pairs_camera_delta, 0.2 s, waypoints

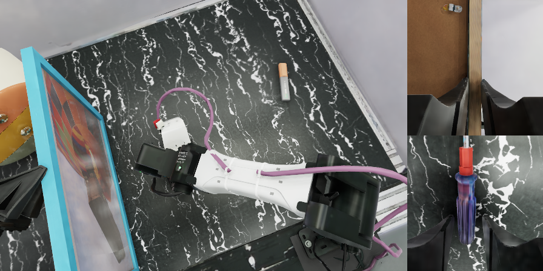R -48 99 740, -12 -2 99, 93 -35 11, 36. L -253 58 430, 36 -89 28, -2 -31 -95, 15. Camera 757, 0 -29 -96

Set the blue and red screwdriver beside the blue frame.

R: position x=+1 y=-3 z=-6 rotation rx=+0.2 ry=+0.6 rz=+0.3 grip=+7 | L: position x=+0 y=+0 z=+0 rotation rx=+0.1 ry=-0.1 rz=+0.0 grip=-15
